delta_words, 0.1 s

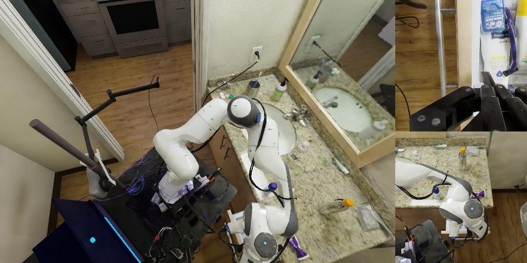R 231 1005 4, 6 100 2, 97 -6 23, 0. Camera 996, 0 85 53, 100 0 0

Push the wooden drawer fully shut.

R left 40 down 1 near 8 tipnear 1 cw 2 tipleft 2
